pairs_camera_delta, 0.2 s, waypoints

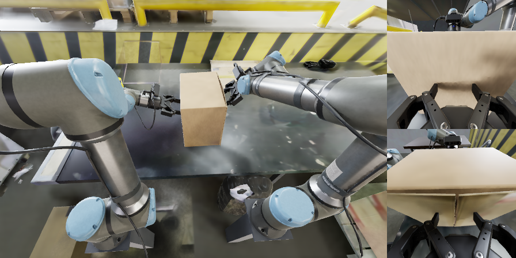R 151 -153 829, -72 48 51, -6 -77 64, 88. L -68 -119 849, 95 16 29, 7 77 -64, 88. Camera 760, 2 -63 -77

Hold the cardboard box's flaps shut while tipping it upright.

R: position x=-1 y=-12 z=-14 rotation rx=+0.2 ry=-0.1 rz=+0.0 | L: position x=+3 y=+0 z=+1 rotation rx=+0.4 ry=+0.4 rz=-0.3
